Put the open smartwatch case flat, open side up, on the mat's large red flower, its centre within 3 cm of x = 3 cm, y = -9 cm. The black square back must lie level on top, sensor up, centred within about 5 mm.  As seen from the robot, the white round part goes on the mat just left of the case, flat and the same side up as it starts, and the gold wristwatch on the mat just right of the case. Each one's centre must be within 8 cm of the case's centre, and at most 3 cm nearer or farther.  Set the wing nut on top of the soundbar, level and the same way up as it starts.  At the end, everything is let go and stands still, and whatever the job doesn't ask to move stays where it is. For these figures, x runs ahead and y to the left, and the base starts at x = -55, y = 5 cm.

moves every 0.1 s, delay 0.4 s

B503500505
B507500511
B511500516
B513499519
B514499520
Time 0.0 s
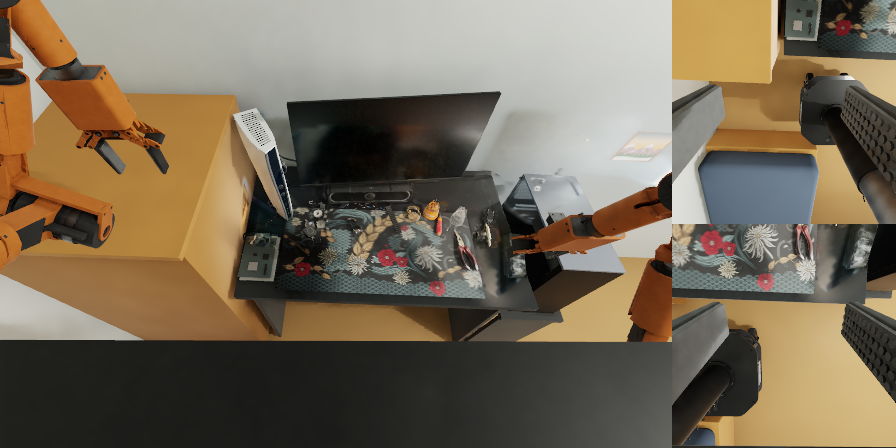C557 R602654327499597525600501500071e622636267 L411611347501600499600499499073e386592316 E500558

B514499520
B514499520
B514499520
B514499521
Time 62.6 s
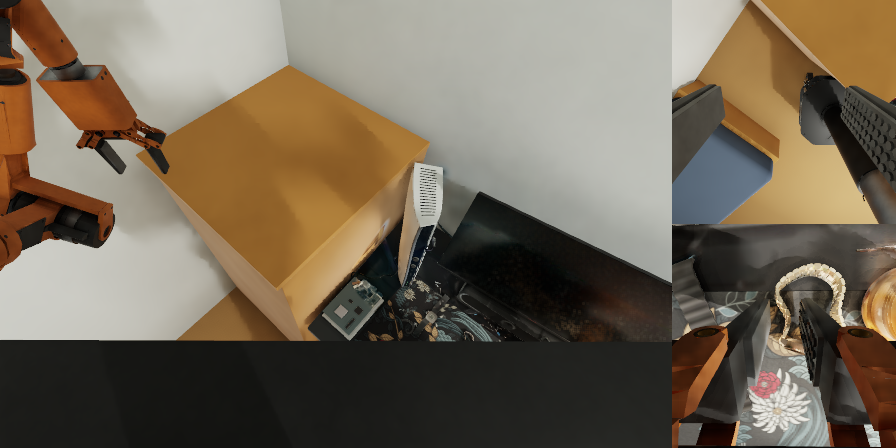C557 R649756281512598513574500432020e655624213 L411612350501600499600499499073e386594319 E500558

R500501500500500500495
R500500500500500500495
R500500500500500500495
R500493500
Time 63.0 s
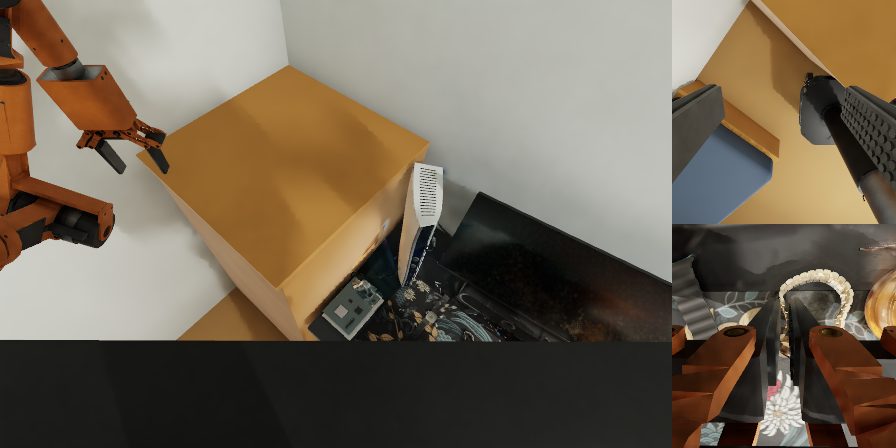C557 R649756281512598513574500432005e654624213 L411612350501600499600499499073e386594319 E500558

R500486500
R495482496
R489480491
R493488493
R499497498
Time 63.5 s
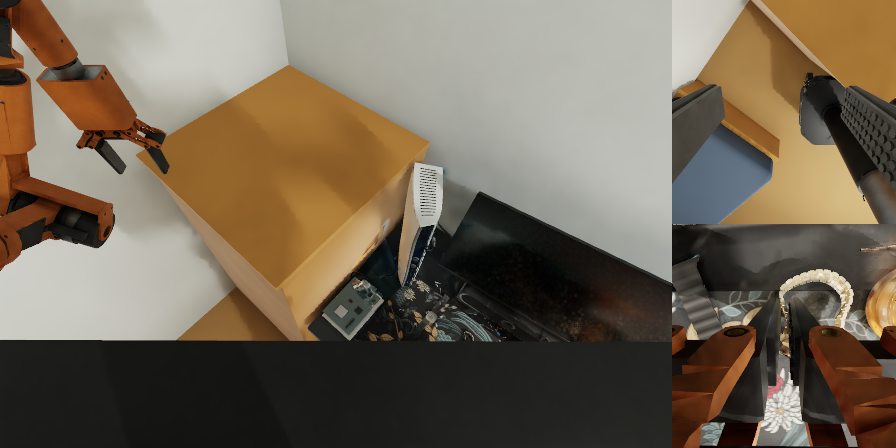C557 R648753282512598513574500432005e655623212 L411612350501600499600499499073e386594319 E500558

hold
hold
hold
R492503493499499500495e497501497
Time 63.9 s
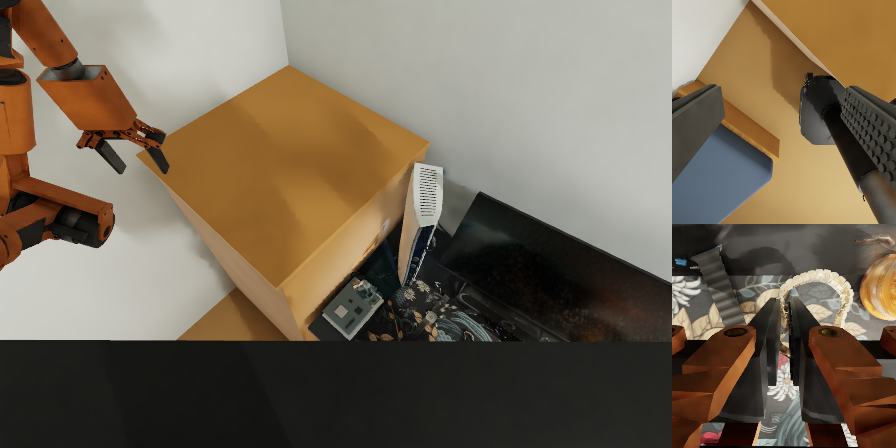C557 R645748280512598513574500432005e656621209 L411612350501600499600499499073e386594319 E500558

R471509475498498500495e488506487
R447512456498498500495e477510474
R431510446e469511464
R431504447500499501495e466509461
R442498457502500501495e470504465
R463496474e480502477
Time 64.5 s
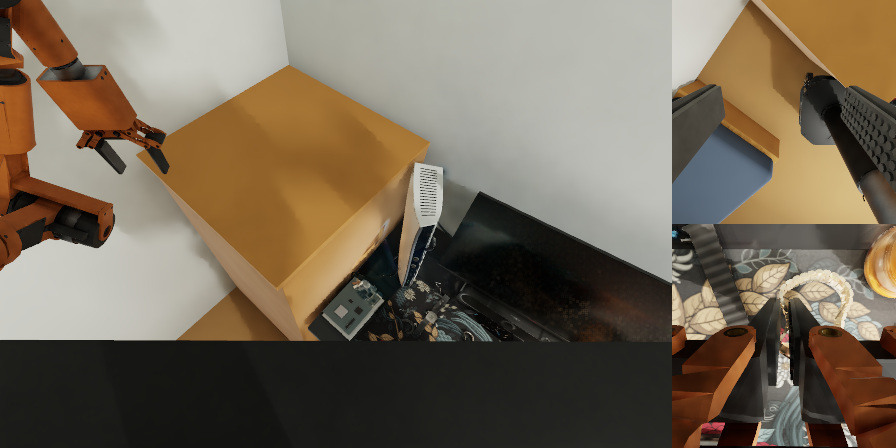C557 R635751271512599512574499433005e652622204 L411612350501600499600499499073e386594319 E500558

R485498489e491501491
R497500498
hold
hold
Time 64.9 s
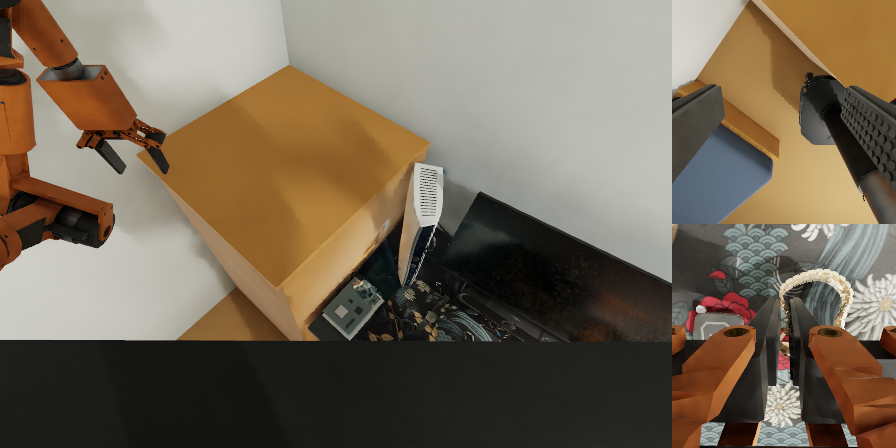C557 R610751252511599513575500433005e641625193 L411612350501600499600499499073e386594319 E500558

hold
R499504501
R498508503
R498510502
R499511501
R500508500
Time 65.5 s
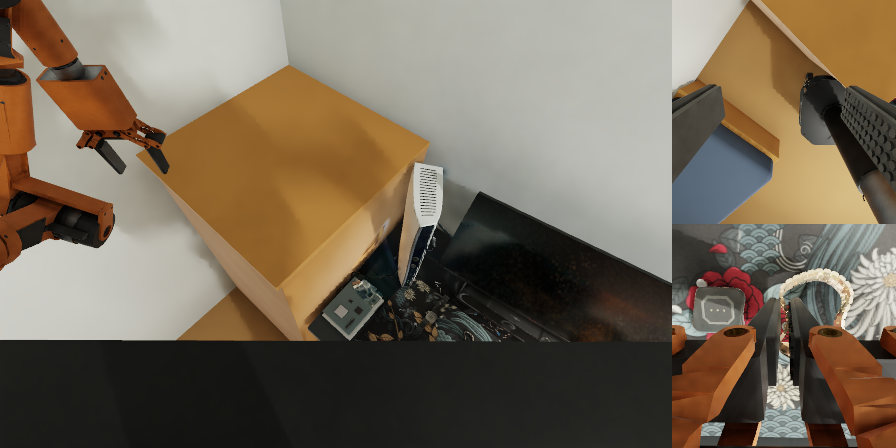C557 R610752252511599513575500433005e639626191 L411612350501600499600499499073e386594319 E500558

R500505501
R500503500500500500514
R500501500500500500509
R500500500500500500508
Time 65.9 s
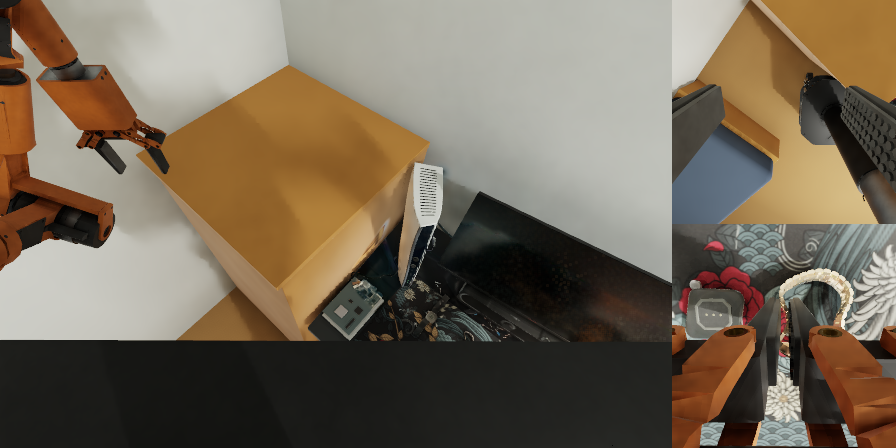C557 R610756253511599513574500433005e638627192 L411612350501600499600499499073e386594319 E500558

hold
hold
hold
R500485500
